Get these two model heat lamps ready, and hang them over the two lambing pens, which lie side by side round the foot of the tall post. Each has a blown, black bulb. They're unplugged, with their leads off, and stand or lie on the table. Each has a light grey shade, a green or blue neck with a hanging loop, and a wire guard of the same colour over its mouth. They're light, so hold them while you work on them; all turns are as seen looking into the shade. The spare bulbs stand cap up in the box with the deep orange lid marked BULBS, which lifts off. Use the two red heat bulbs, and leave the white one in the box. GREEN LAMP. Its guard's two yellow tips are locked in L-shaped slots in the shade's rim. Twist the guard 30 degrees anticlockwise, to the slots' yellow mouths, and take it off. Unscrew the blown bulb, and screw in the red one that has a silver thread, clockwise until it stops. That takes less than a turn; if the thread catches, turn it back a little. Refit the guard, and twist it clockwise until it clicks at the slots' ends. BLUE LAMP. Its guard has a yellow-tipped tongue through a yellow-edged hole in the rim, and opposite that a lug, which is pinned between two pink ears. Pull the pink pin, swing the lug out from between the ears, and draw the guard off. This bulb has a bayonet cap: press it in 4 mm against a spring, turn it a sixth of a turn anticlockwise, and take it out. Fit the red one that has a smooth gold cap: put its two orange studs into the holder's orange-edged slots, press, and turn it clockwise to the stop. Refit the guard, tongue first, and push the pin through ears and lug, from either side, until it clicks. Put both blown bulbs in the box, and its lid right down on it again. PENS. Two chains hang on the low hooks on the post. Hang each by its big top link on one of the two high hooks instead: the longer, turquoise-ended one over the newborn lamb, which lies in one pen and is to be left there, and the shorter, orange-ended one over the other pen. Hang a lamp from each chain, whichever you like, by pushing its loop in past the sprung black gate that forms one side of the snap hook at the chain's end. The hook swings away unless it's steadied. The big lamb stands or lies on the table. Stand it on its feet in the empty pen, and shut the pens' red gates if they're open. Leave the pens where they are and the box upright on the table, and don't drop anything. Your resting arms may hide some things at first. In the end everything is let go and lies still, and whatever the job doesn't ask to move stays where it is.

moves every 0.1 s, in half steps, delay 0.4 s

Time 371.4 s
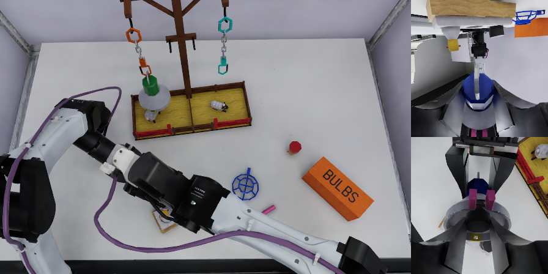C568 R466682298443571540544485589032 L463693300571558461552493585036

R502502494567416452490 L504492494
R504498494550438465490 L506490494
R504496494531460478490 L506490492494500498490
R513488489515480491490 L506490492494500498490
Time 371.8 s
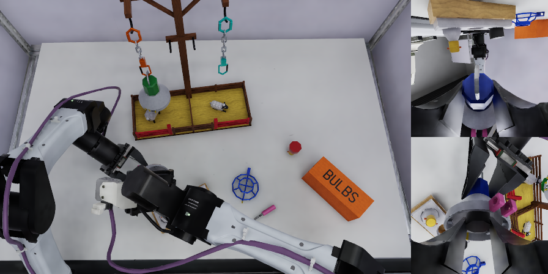C568 R465683296444572541505454589032 L463694301571559462552493585036

R519478485506492496490 L506490492494500498490
R527470479 L506490492494500498490
R533460474500500502490 L506490492494500498490
R544450466 L506492494
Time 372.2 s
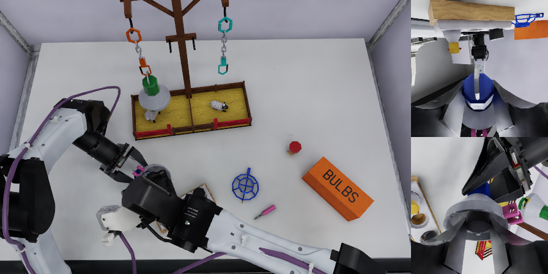C568 R465684296444573541473438574032 L463694301571560462552493585036

R552442461 L504496498
R546452466 L498504504
R537464474 L496510506
R529478480 L494516508506502504490
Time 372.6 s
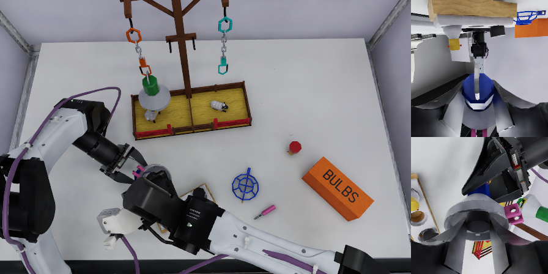C568 R466682295444572540472437572032 L463693300572558460552495585036

R527482481 L491518510506502504490
R527482481 L493518510506502504490
R527482481 L494516508506502504490
R525484483 L494514508506502504490
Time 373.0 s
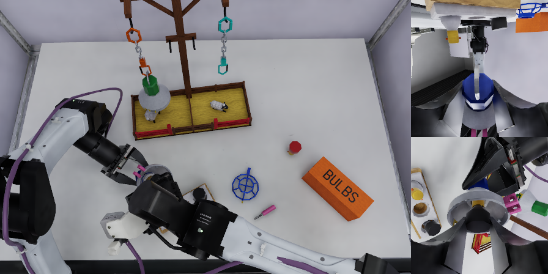C568 R468677293443572540472437572032 L464691299573555459551496586036

R519490489 L496512506
R512502495 L498508504
R506512500 L498506500
R504514502 L500504498
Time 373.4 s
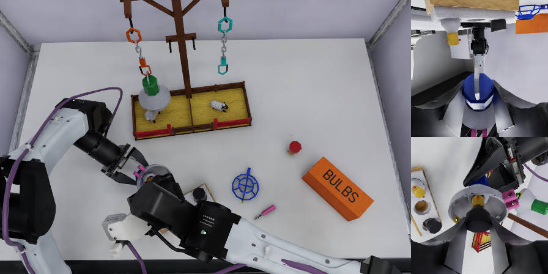C568 R470676291442571540472437572032 L464691299572557460552494585036

R500508502
R498506504
R498506504
R496506502
